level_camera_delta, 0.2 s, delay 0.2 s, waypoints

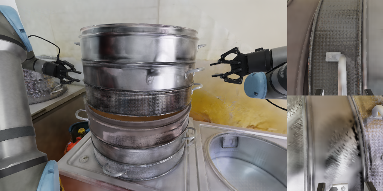R 291 134 570, -74 33 59, 25 94 -22, 43. L -369 221 768, 96 28 1, 28 -96 5, 44. Camera 581, 0 40 92, 100 0 0

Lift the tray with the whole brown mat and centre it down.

R527584563508497498501 L500500500500500500500
